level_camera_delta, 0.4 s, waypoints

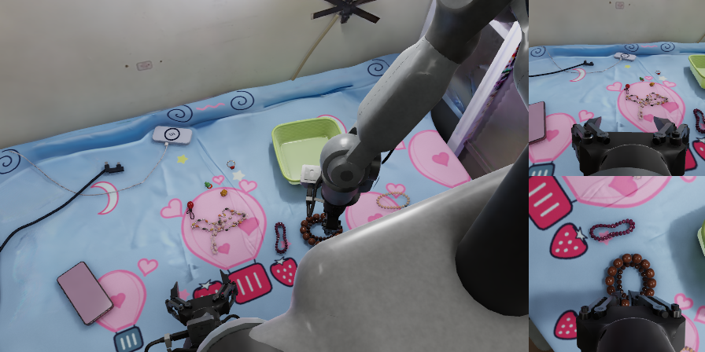R 150 1004 480, 0 100 0, 15 0 99, 15. L -131 912 330, -21 57 79, 96 -1 27, 89. Camera 1041, 0 85 53, 100 0 0

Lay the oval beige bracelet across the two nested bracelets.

R580490540499569500505
